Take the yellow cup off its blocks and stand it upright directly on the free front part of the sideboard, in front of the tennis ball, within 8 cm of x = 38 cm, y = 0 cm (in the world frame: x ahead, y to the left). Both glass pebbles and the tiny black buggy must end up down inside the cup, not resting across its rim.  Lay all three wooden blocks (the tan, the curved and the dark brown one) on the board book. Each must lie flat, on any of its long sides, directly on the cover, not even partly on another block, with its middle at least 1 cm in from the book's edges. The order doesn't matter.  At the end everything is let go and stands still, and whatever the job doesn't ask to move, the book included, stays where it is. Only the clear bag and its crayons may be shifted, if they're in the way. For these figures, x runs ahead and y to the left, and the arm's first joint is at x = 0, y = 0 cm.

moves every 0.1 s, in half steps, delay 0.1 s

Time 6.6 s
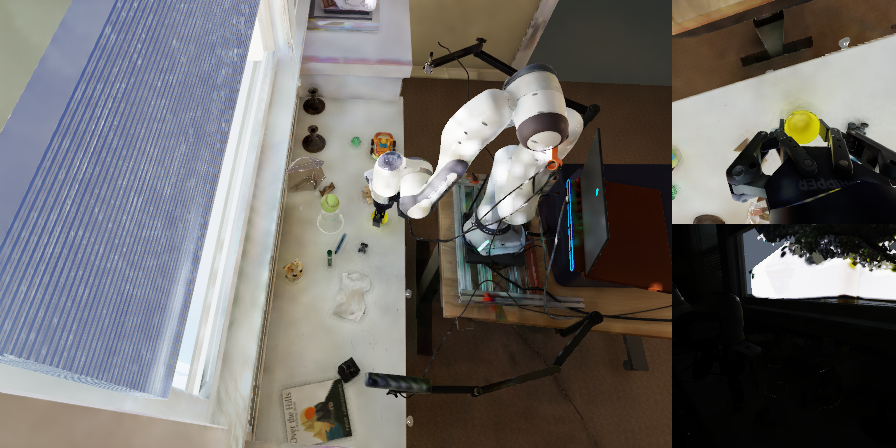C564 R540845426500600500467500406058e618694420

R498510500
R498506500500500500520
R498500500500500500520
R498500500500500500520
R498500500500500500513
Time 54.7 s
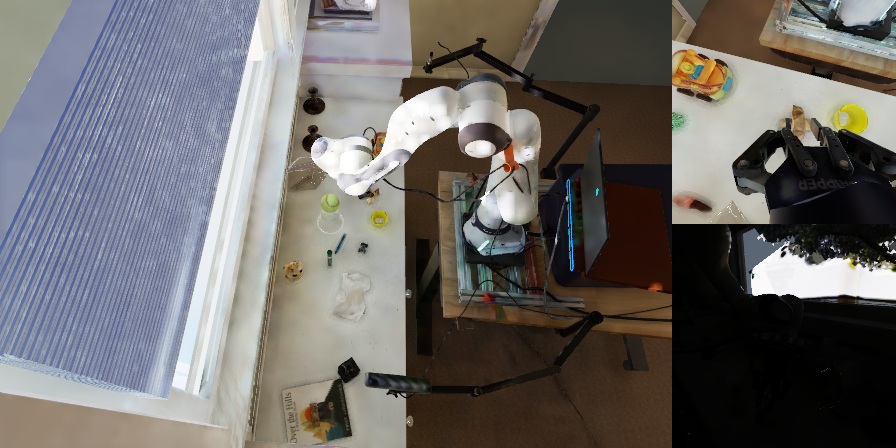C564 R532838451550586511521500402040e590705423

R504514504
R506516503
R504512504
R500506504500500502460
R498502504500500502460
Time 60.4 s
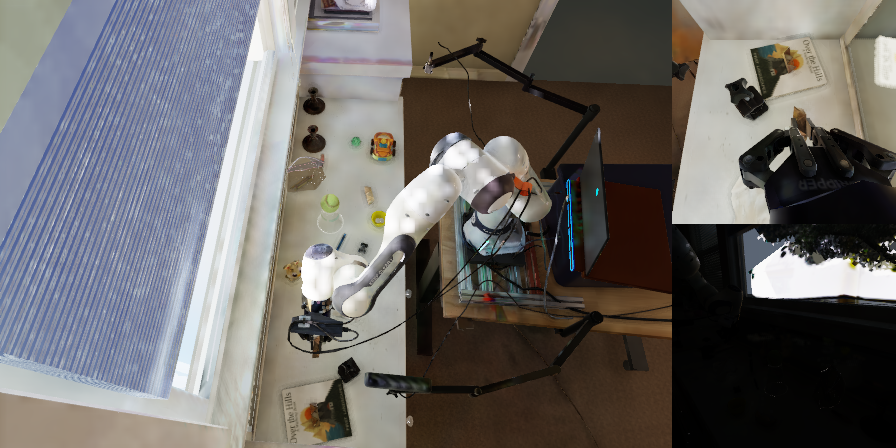C564 R485828307496586450400500508020e581718389

R471514437
R471512437
R471512437
R471512439
R474510444
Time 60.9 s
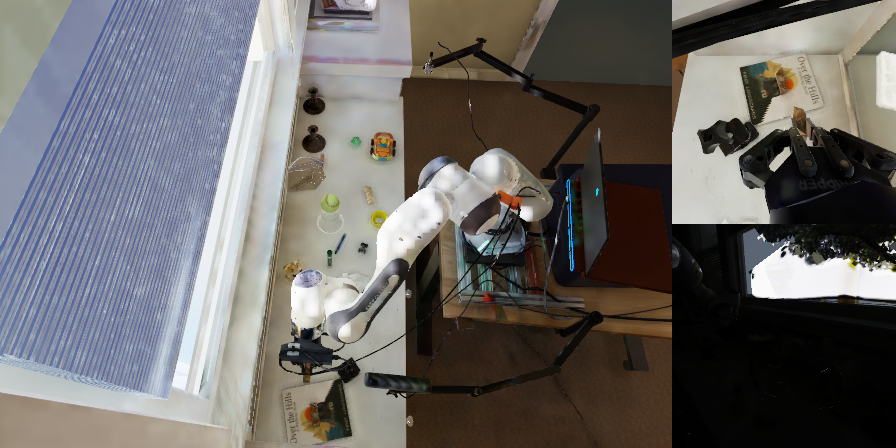C564 R479831291496586450400500508020e575730381

R482508462
R485506471
R485504475
R485506473
R490506477
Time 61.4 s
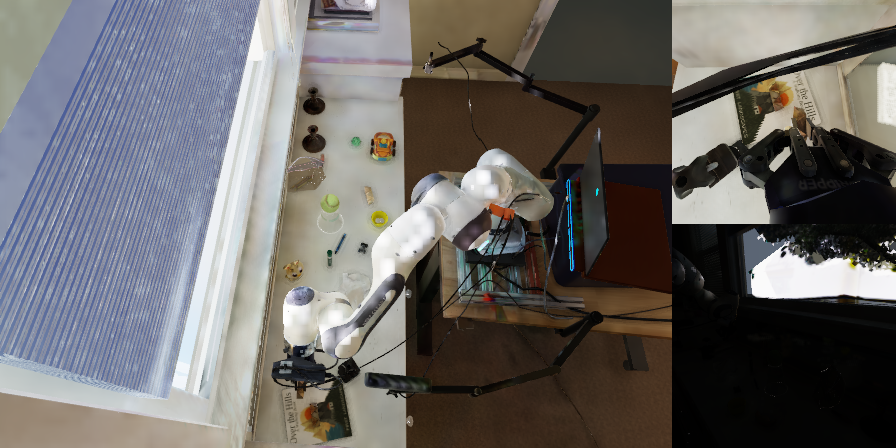C564 R475833281496586450400500508020e572739376

R492504485
R493502489
R491502489
R493504487
R493504487
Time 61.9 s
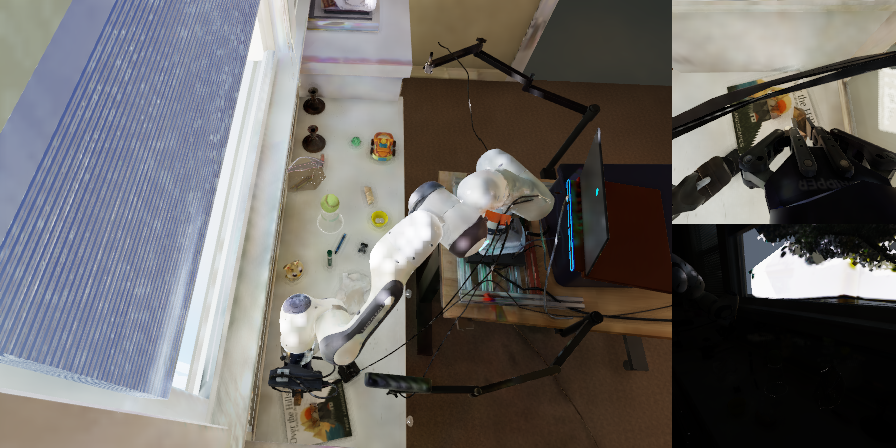C564 R473834277496586450400500508020e571745373

R495502490
R496500496
hold
hold
hold
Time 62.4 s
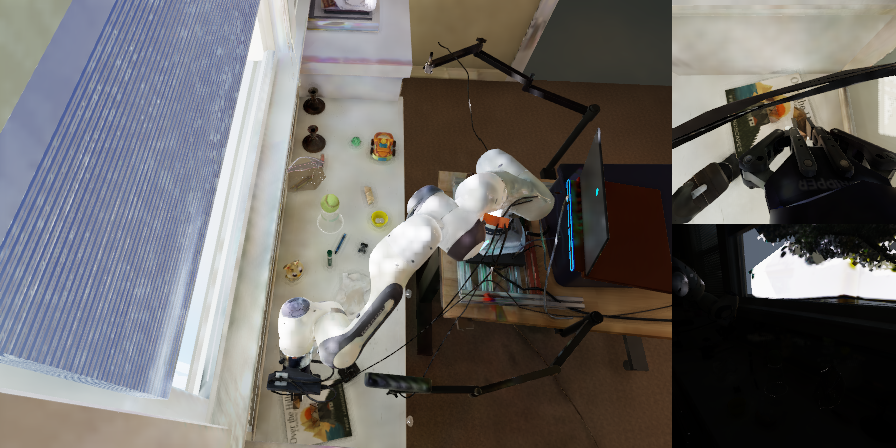C564 R473834275496586450400500508020e571748372

R498516496
R497528492
R497534490
R497522492
R497512494
R497512494
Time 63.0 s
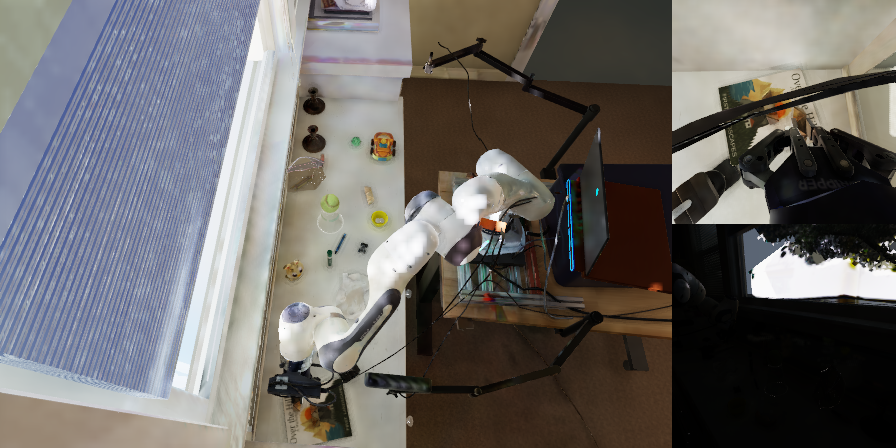C564 R472840274496587450400500508020e570752371

R499516494
R499514494
R497512494
R498508496
R500504498500500498514
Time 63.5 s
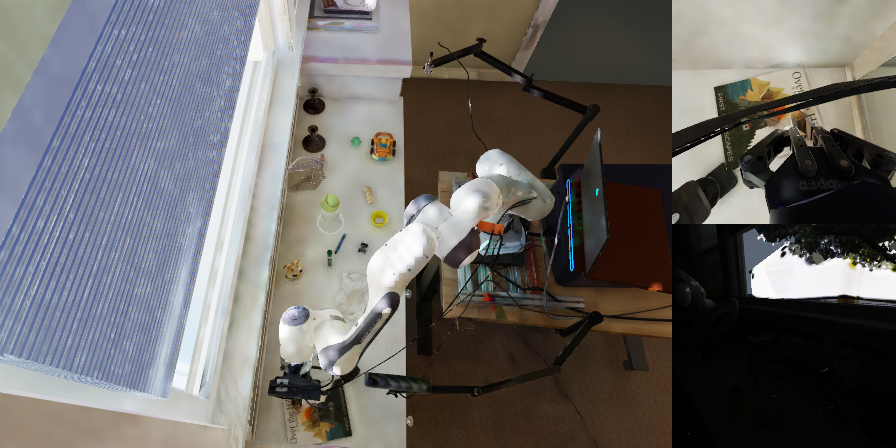C564 R472844273496587450400500508020e569755370

R500502500502500498512
R500502500502500500512
R498502500500500500505
hold
hold
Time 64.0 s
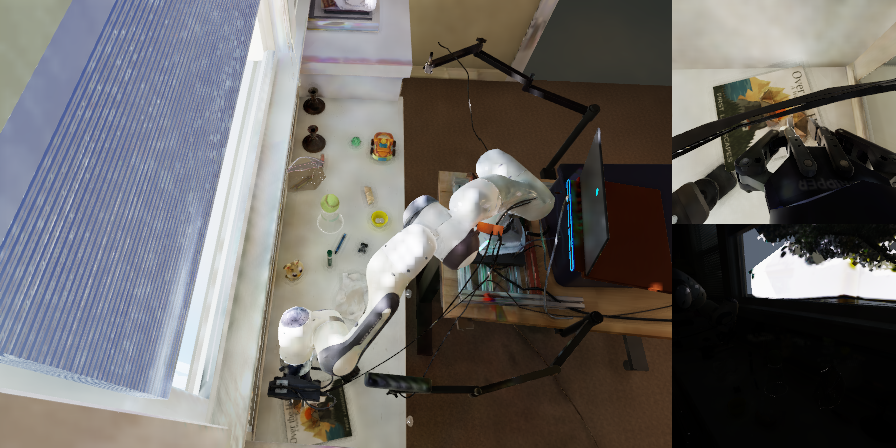C564 R472844273497587451400501508032e569756370

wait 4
R501472506500496500500
R501446512500494500500
R512440533504482500500
R523458548506472499500
R528482557508470499511
R528484559506468501511
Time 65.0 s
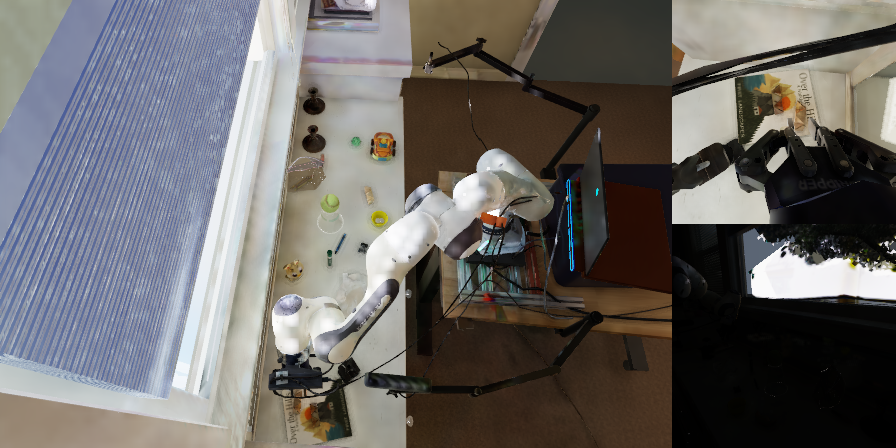C564 R475834279504588453400500492034e569747374

R533486561508466501508
R533486561506466501500
R533490561508466501500
R533492561506464503500
R533494561508464503500
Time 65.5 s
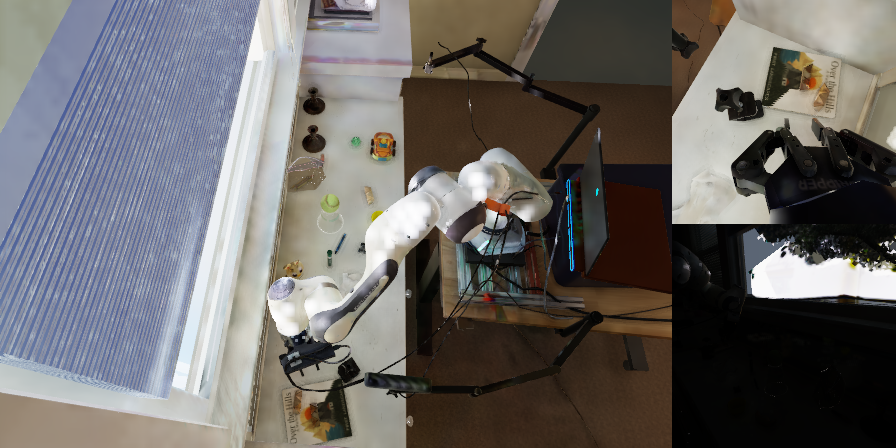C564 R483830295517591461408500460043e570737381

R533496561506464503500
R530498559506464503500
R530498557506464503500
R530498559507464505500
R530498557507464505500
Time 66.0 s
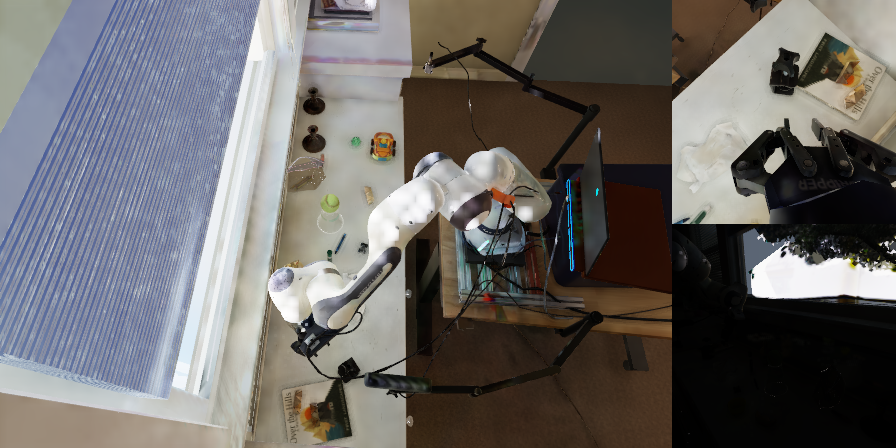C564 R491829310525593473427500431043e572729386

R530500559507464505500
R530502557505464506500
R530504555505464506500
R530504557505464508500
R526506556503462508500
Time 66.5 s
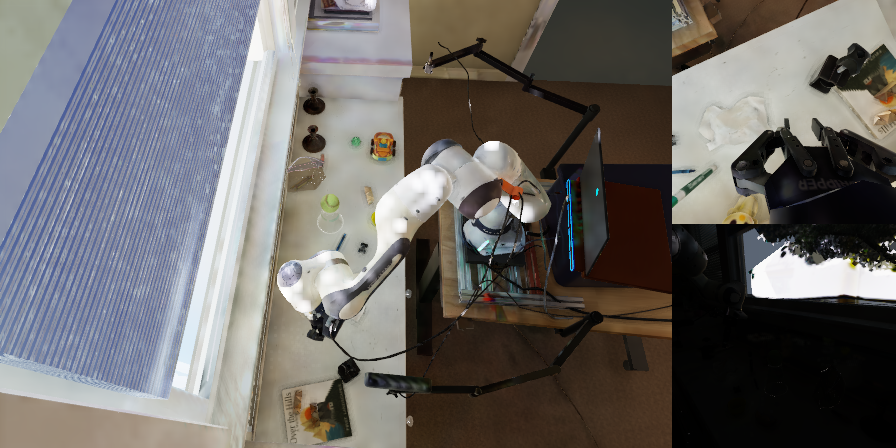C564 R498829324528595487455501411043e577722390

R528508555503462508500
R526508558503464508500
R528506555503464510500
R528506555501464508500
R528508555501464508500
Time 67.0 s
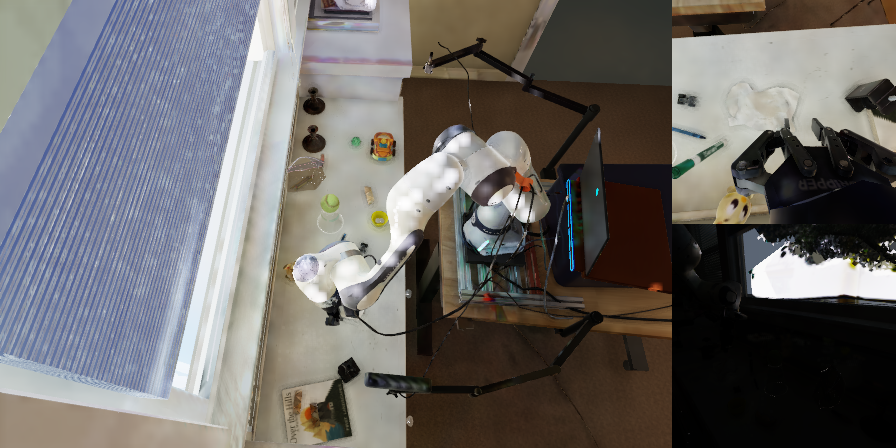C564 R505831338524597498490500401043e583714394

R526510558501464508500
R526510558501464510500
R526508556499464508500
R524506556499464508500
R524506560497464508500
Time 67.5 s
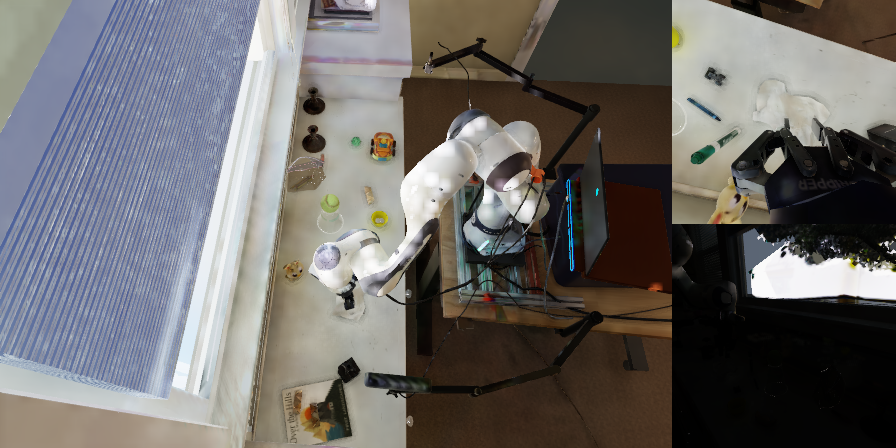C564 R512833352518598505524500403043e591706400

R524506560497464508500
R525508562497464508500
R521508562497462508500
R521508562497462506500
R521506566497464506500
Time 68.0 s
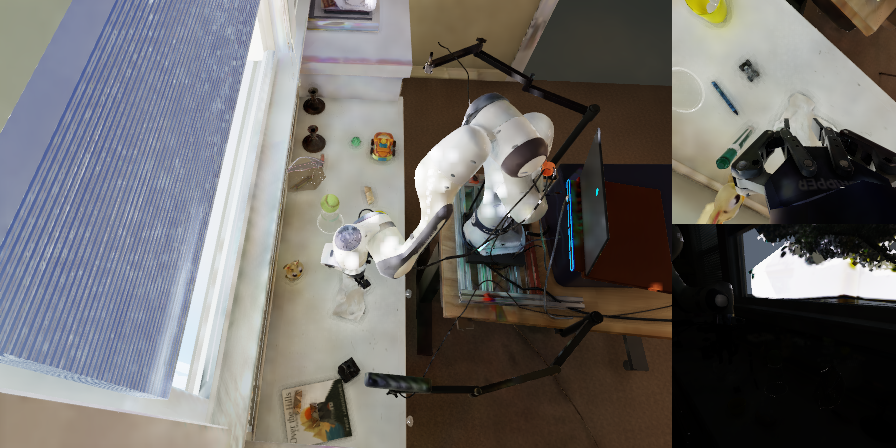C564 R518835368510599506557500418043e599700406

R517506565497464506500
R517506567495464507500
R515506567494466505500
R513504567494468505500
R508502537496482502500
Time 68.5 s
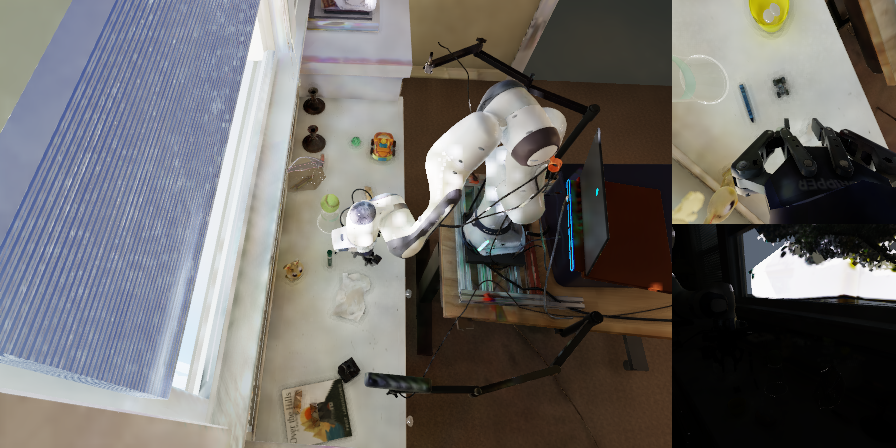C564 R522836385504600504581500441043e607697411

R507502531496486502500
R507502529496482502500
R508502541496484502500
R507502527498490502500
R506502515498492502500
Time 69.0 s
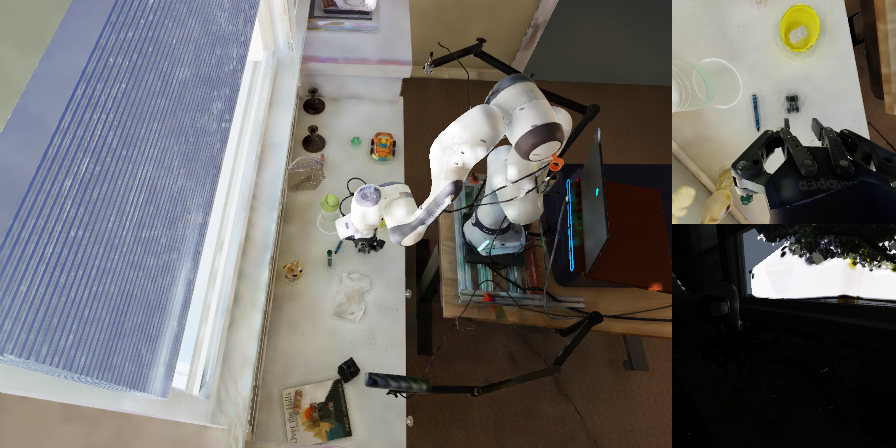C564 R524837394502600502589500455043e610695414

R506502515498492502500
R506500521498494500500
R504500518498494500500
R503500514
R506502515498496502500
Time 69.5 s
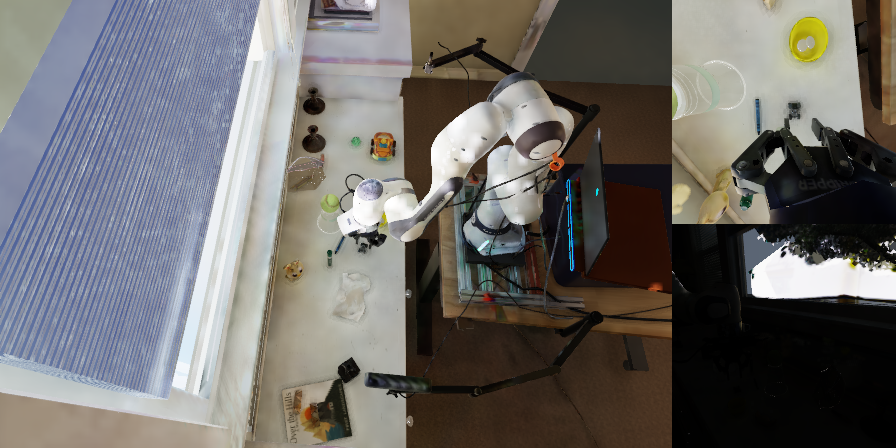C564 R524837398501600501592499461043e611695415

R504500516498494502500
R503502510
hold
hold
hold
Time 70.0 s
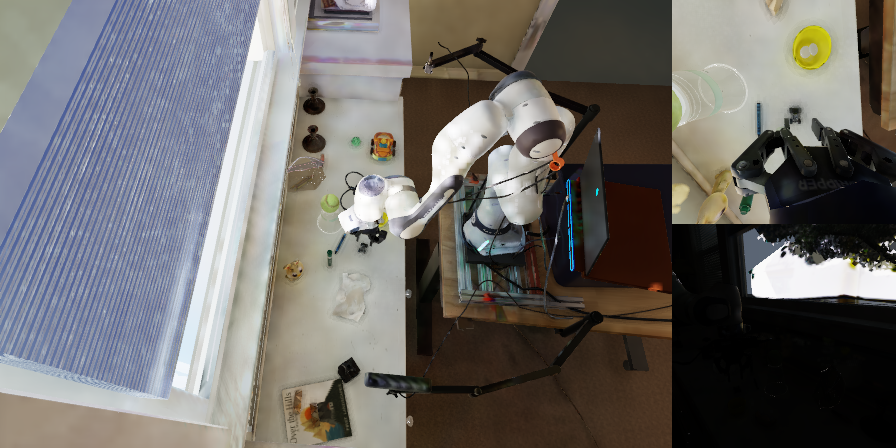C564 R525837400500600500593500463043e612695415

hold
R498518498
R494532499500504500500
R494532501
R494524501
R498516502
R500520502
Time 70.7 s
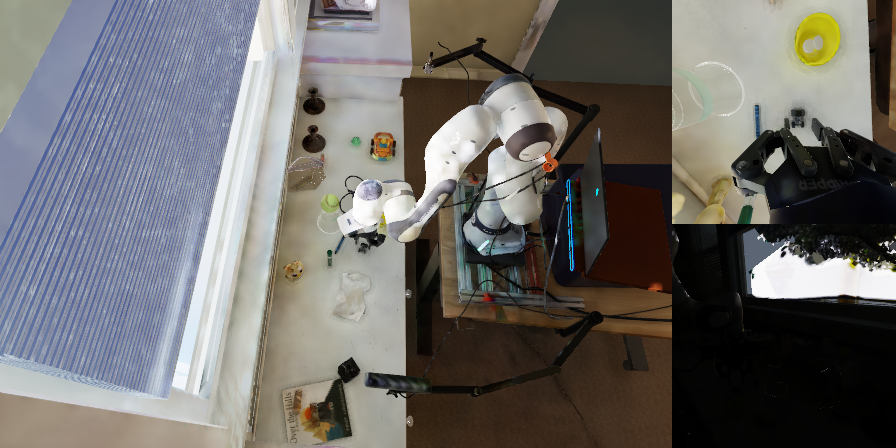C564 R524843400500600499592499462043e606697415

R498518502
R498514502
R498512502
R498514502
R498512502
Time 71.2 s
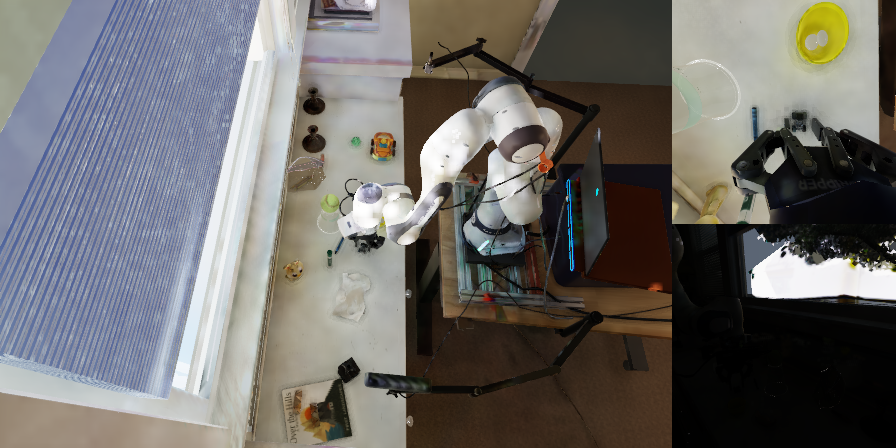C564 R524847400500600499592499462043e603698414

R498506502502500500460
R498500502502500500460
R498498502502500500460
R500500502500500500470
R500500502500500500476
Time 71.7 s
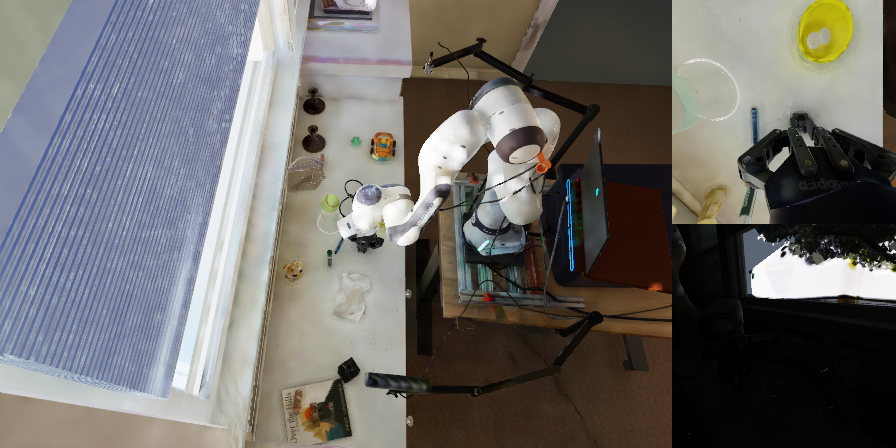C564 R524849400500600500592500462024e603698414

R500500502500500500476
R500500500500500500476
hold
R502476504500498500490
R505452508500496500490
R526436537500490500490
R547442565500484500490
R550464575500486500490
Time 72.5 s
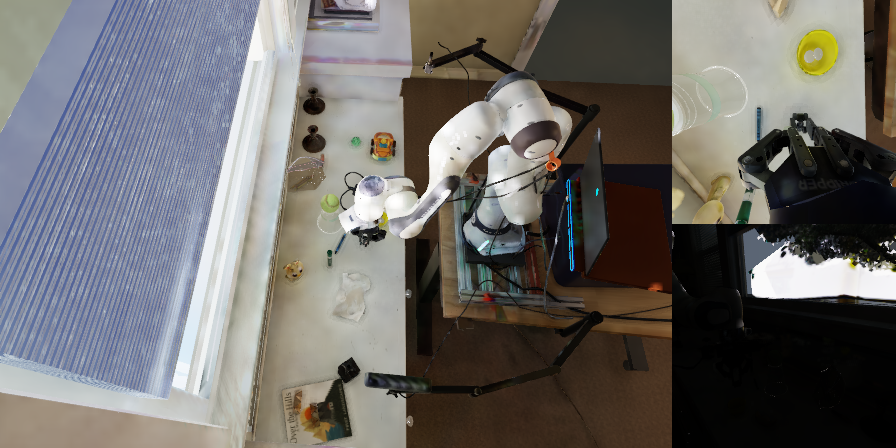C564 R527839405500600500594500467024e611695416

R538476558500488500490
R527486541500490500490
R519490532500494500490
R519498530500494500490
R515504525
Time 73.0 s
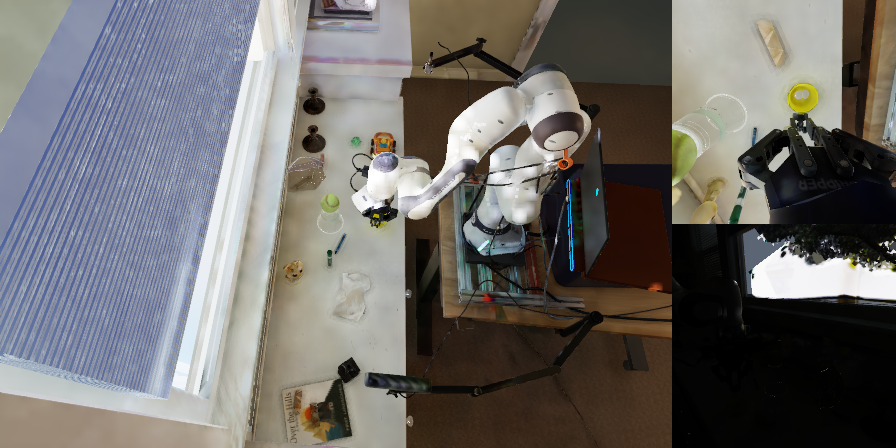C564 R535834418500600500597500476024e624693419

R513508525500496500490
R508504519
R508504515500496500490
R508502515
R508504515
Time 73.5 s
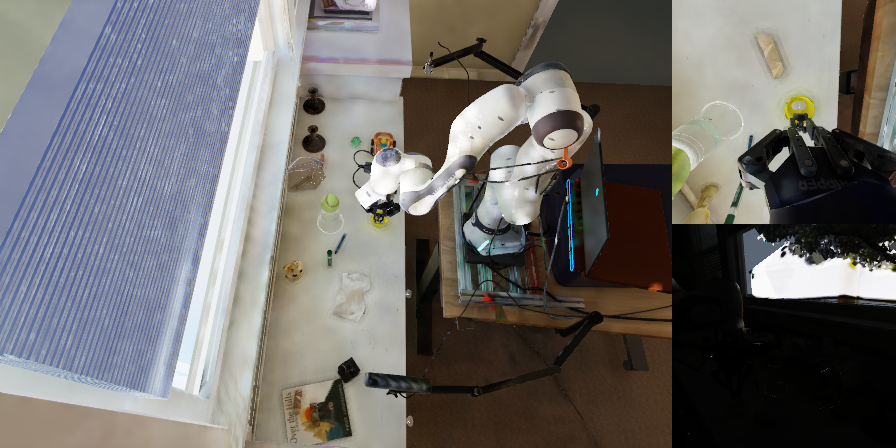C564 R538835423501600500598499480024e625692420

R507504513500498502490
R507504513
R505500510
R500498504
hold
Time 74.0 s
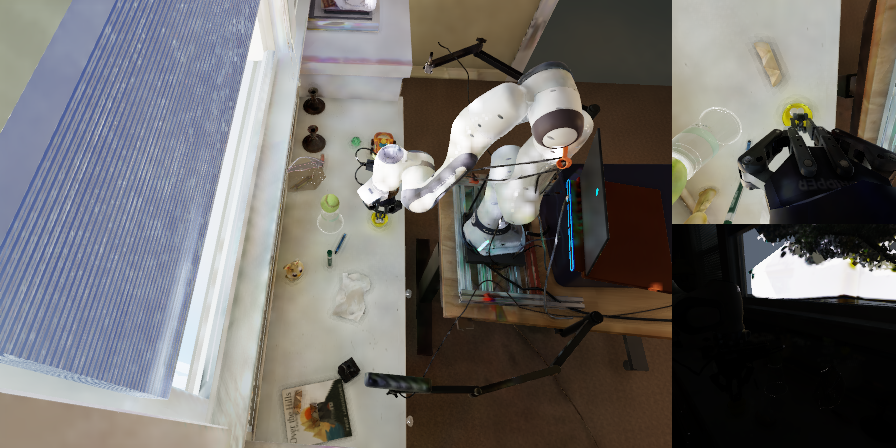C564 R539836426500600500598500481024e626692420

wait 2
R500510500
R500520500
R500524500
R498520500
R498514500
R500514498
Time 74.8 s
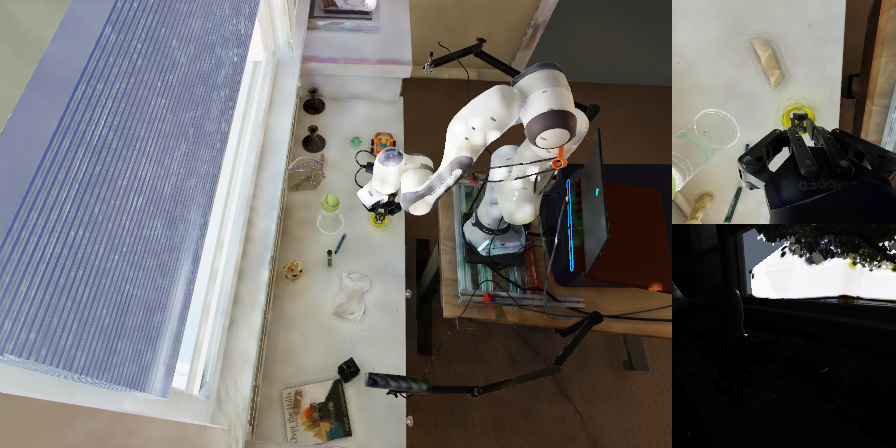C564 R539840426500600500598500481024e622693420

R500516498
R500512498
R498506500500498500514
R498502500500498500505
R498500500500500500505
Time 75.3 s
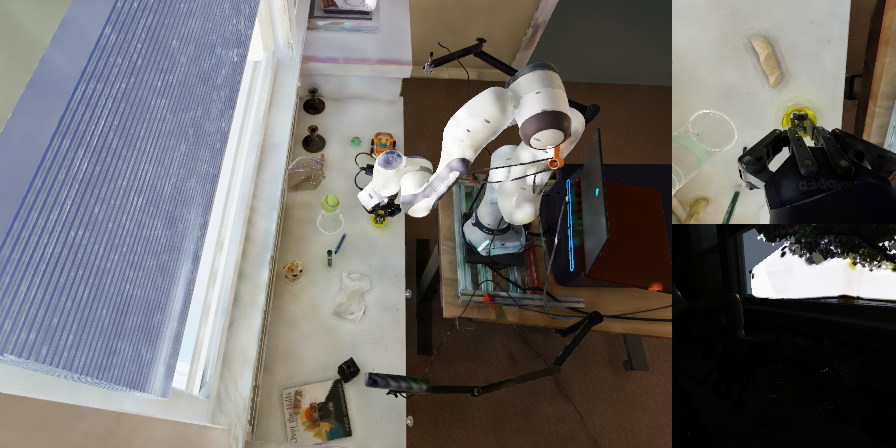C564 R539843426500600500598500482027e619693420

hold
hold
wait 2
R500472500
R500442500
R496440521490492501500
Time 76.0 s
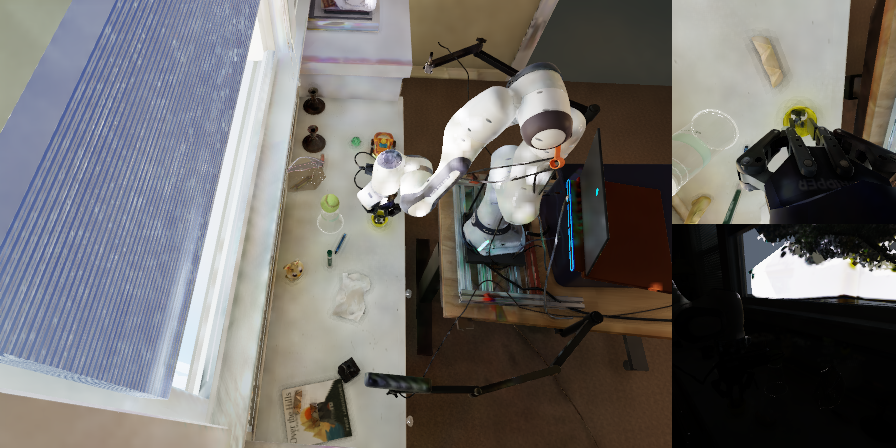C564 R539840426500600500598500481028e621693421

R494462543482482502500
R487498564474478503513
R482506562474476501513
R482510558474474501511
R482510554476476501500
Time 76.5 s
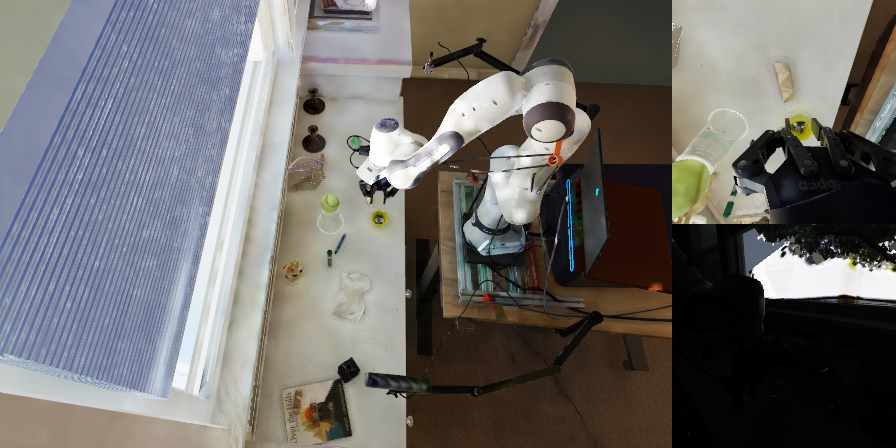C564 R537834439500599483600500499042e624693424

R487506534484486500500
R488506523492492499500
R490506523496494500500
R491506529494496501500
R493506525494496499500
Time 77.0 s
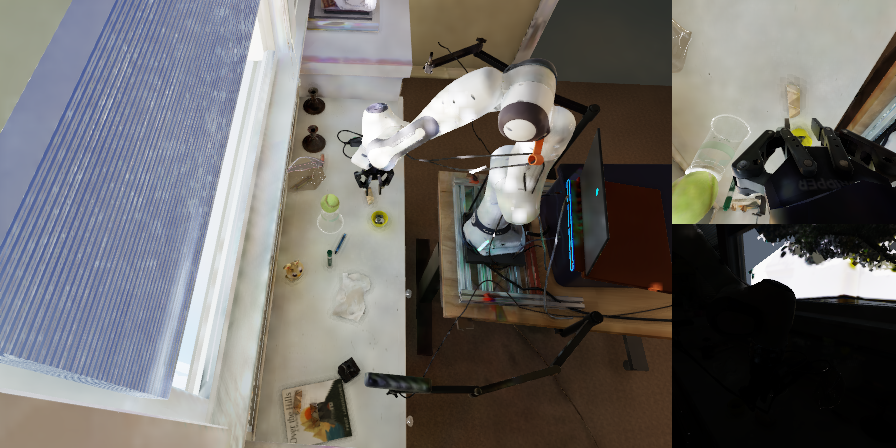C564 R534836448503596473600500510042e613695426

R494502515
R495504513498498500500
R497502514496498502500
R497502514
R493502513496498500500
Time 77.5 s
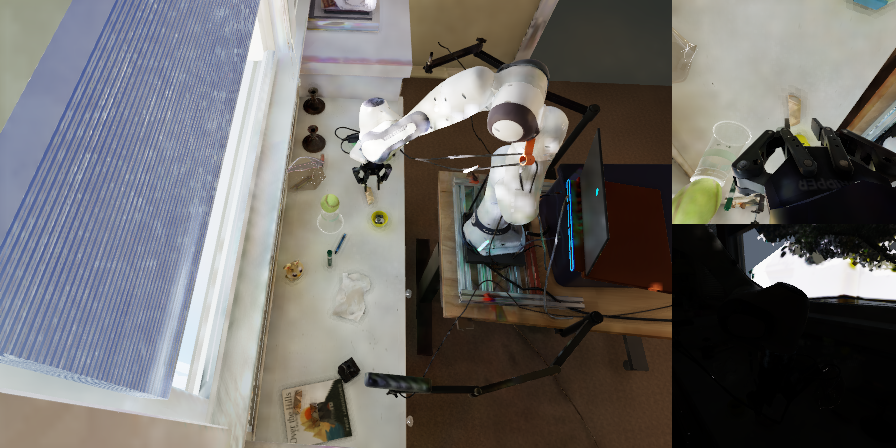C564 R533837453504596471599500512042e609696427

R495504509
R496502504
hold
hold
hold
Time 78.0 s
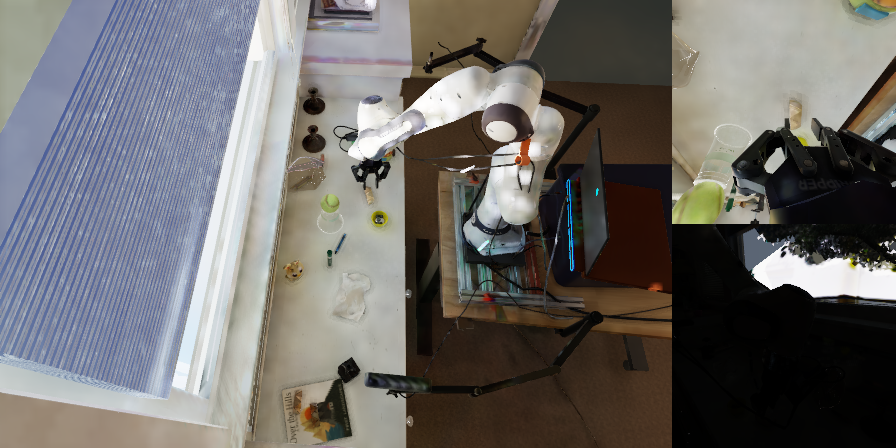C564 R532837455504595470599500513042e606697428

hold
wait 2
R498518498500492500500
R496532498500486500500
R492532499500488498500
R492524499
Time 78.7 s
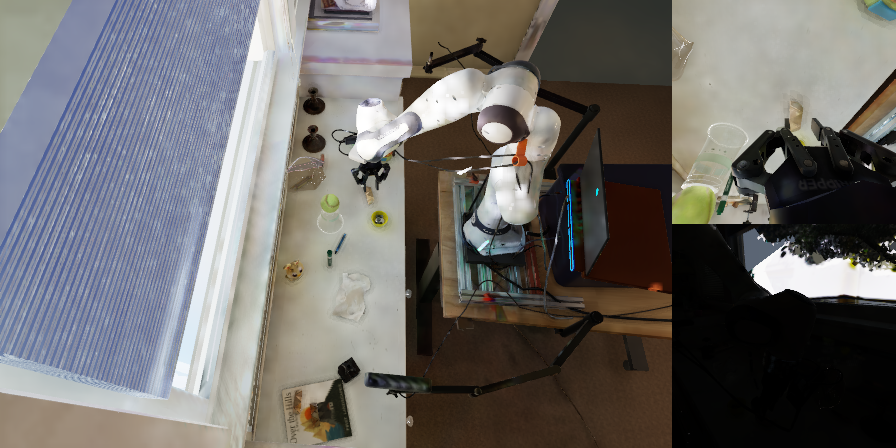C564 R532841454506595470598500519042e604698428

R496514496
R501518494
R500520496
R500518496
R500516496
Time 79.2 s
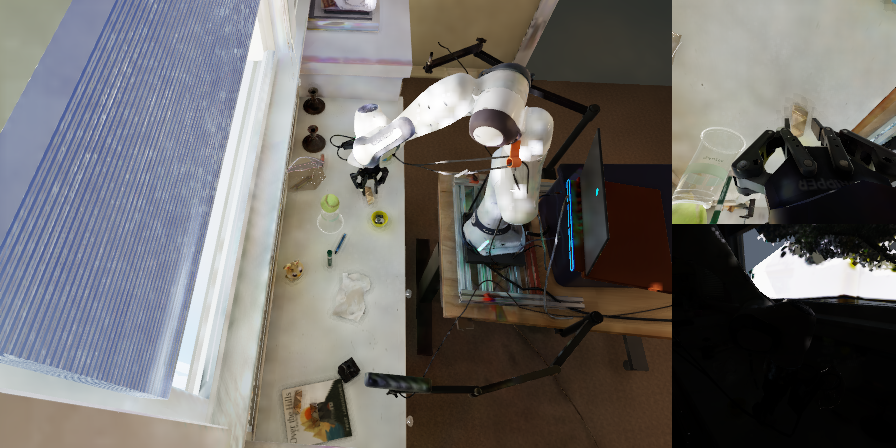C564 R532845453507595469598499521042e599700427

R500516496
R498514496
R498506500500500502460
R498502500500500502460
R498500500500502500461
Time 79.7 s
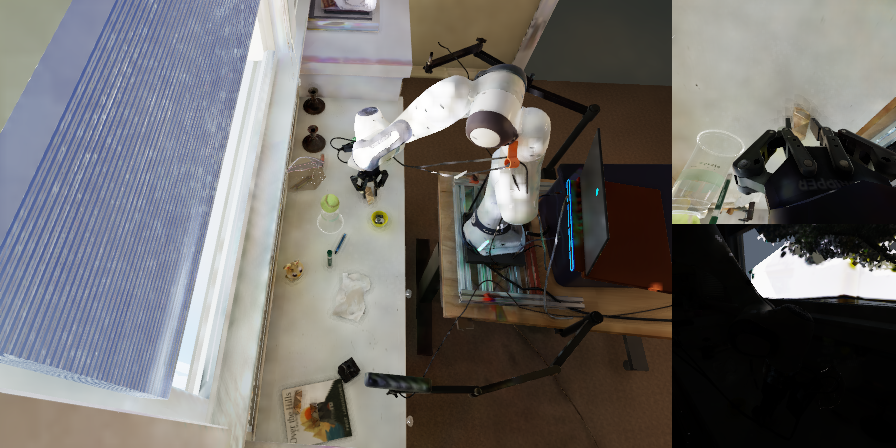C564 R532848452507595469598500521034e597701427

R498500498502500500471
R498500498502500500477
R500500502500500500477
R502500502500500500477
hold
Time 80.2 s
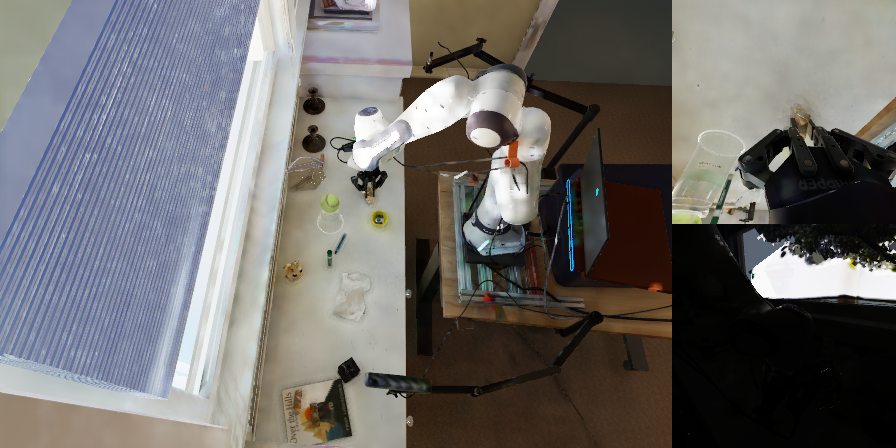C564 R531848452506595470598500520023e598700427

hold
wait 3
R499480494
R497458486
R489436451
R484430423
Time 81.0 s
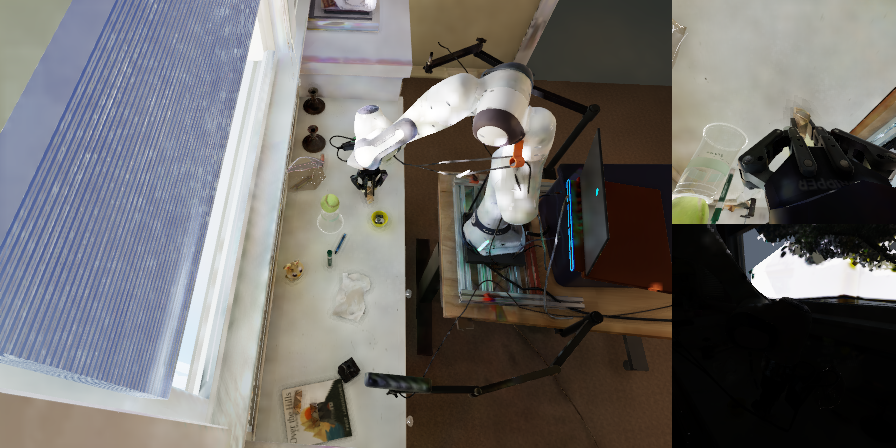C564 R531842450506595470598500520023e602699427

R480434406
R480436410
R484450427
R485464437
R488474443
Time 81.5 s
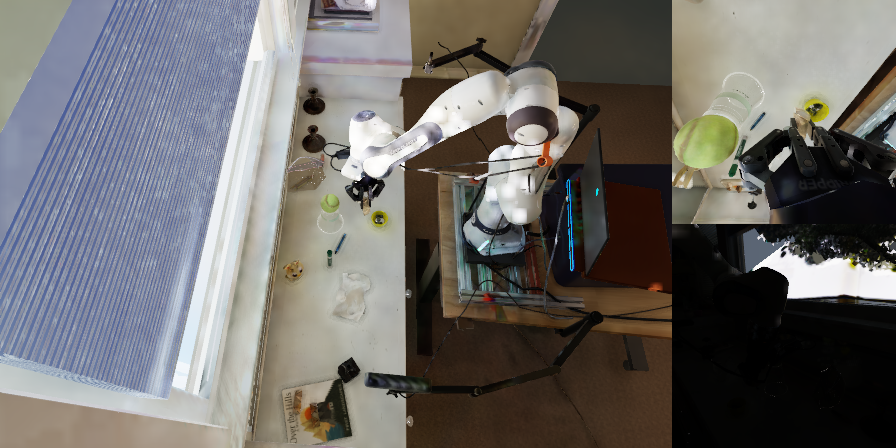C564 R525826428506595470598501521023e616694423

R486474439
R485472437
R486476439
R487480437
R487480435500498498490
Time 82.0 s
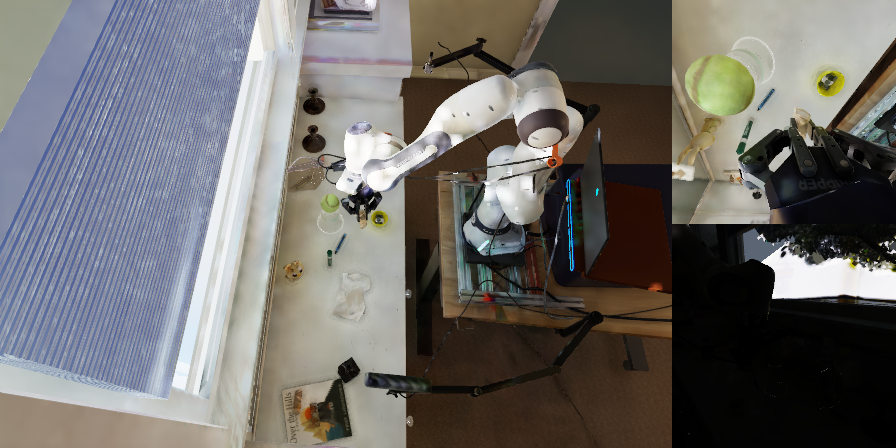C564 R522820412506595470598500521023e618693421

R485480433
R483480433498496498490
R485484433498494498490
R485486433
R483486433500496500490
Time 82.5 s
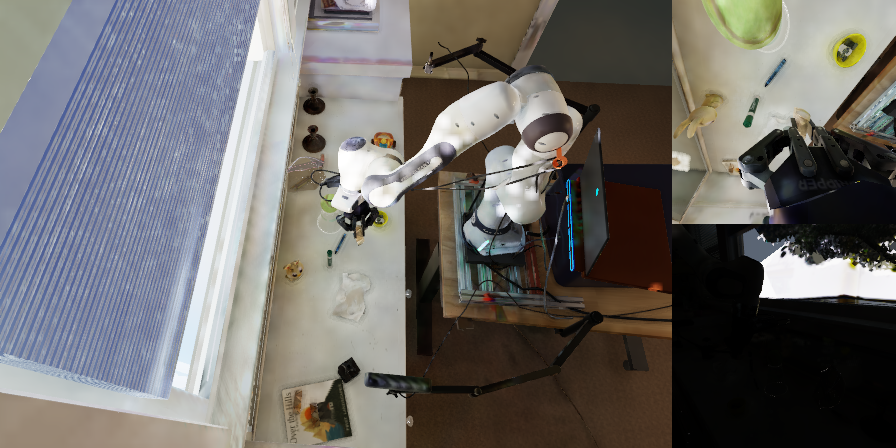C564 R518815394508595470597500524023e617694418

R483486433
R485486433498496498490
R485488433498494498490
R483488431498494498490
R483488431500496500490
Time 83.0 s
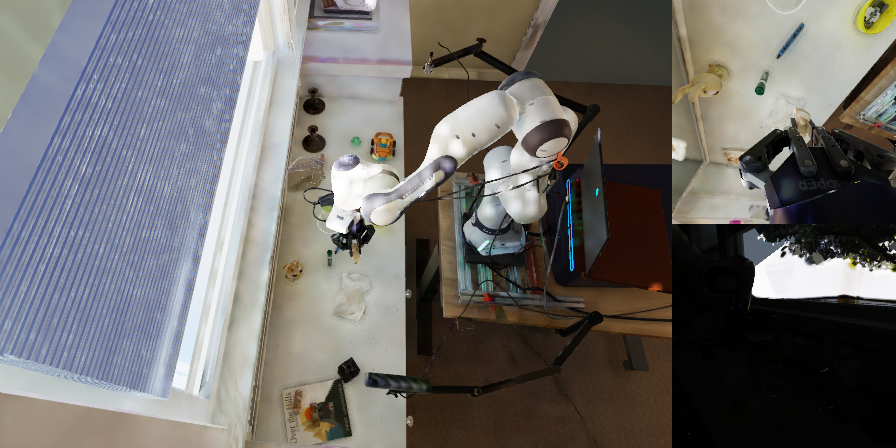C564 R515812377509595471596500529023e614694415

R485490431500496498490
R485490433500494498490
R483490435
R483490433500496500490
R485490433500494500490
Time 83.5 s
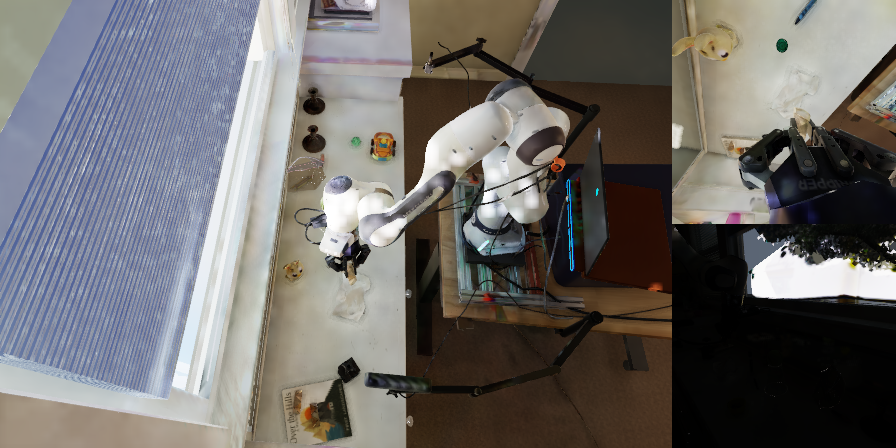C564 R511809359510595471594500533023e608696410

R485492433500494498490
R483492433500494498490
R483492433
R485492433500496498490
R487494433502494498490
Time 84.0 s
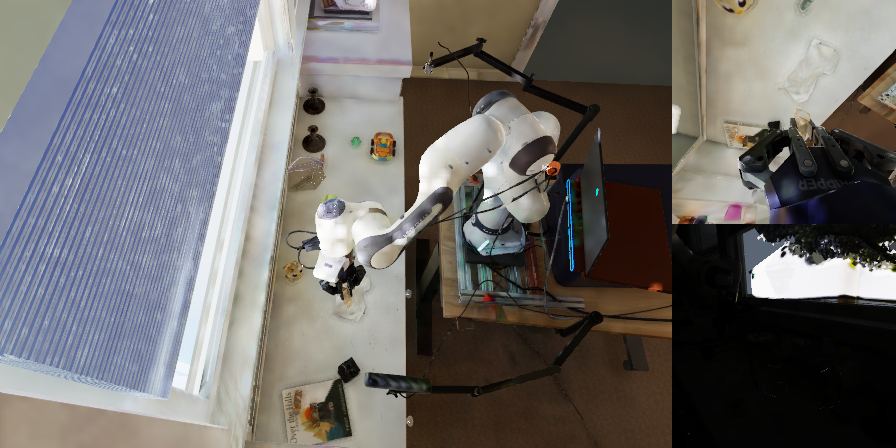C564 R508807341511595471593500538023e602699405

R483494433502494498490
R485494433
R485494433500496500490
R485496433500494500490
R485498431
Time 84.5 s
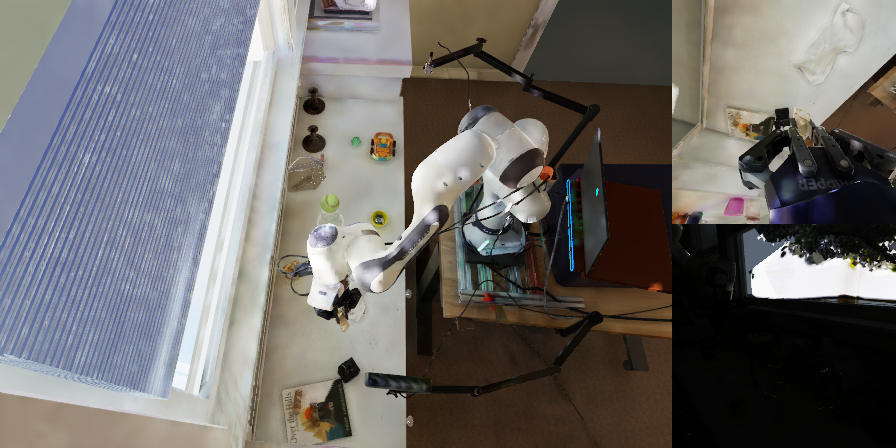C564 R504805323512595472591500542023e595704398

R483500433
R483500433
R487498433
R487502431
R487506431
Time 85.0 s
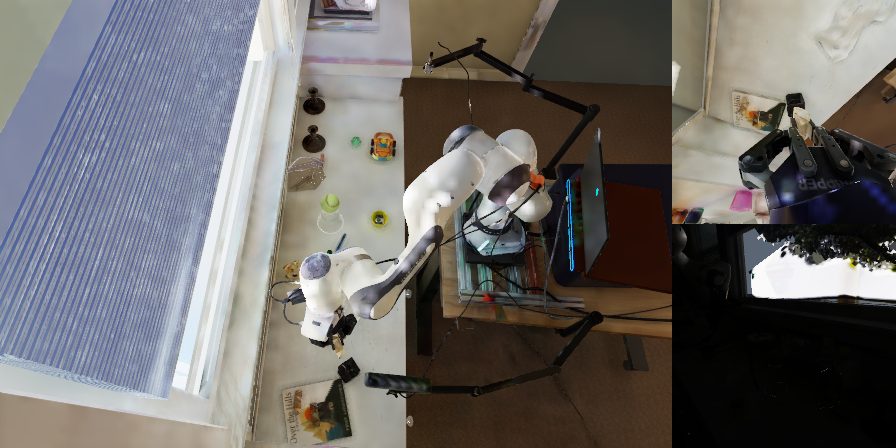C564 R501805305513595472590500543023e588712390

R485508433
R487512433
R487514433
R489516433
R491528439
